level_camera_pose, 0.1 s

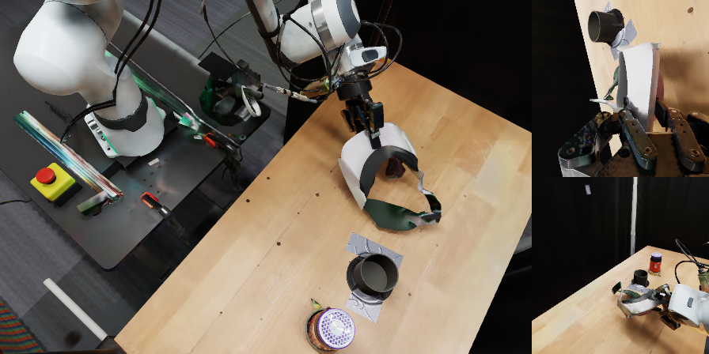R 244 666 418, 36 58 -73, -26 82 52, 37. Camera 785, 0 90 45, 100 0 0
R561666354536558427474582552037

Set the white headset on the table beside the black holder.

R573668347539554425475584547000
